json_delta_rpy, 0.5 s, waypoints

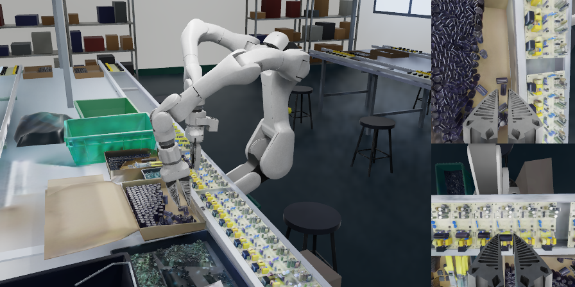R 399 76 89, 4 2 -100, -1 100 1, 34. L 522 329 55, -21 1 -98, -98 6 21, 26. Camera 906 1753 826, -32 -88 -34, -94 34 0

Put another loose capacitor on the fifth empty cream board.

{"right": {"position": {"x": 0.7, "y": 0.2, "z": -8.6}, "grip": 0.25}, "left": {"position": {"x": -1.2, "y": 1.1, "z": -9.9}, "rotation": {"roll": 0.3, "pitch": 0.0, "yaw": -4.2}, "grip": 0.23}}
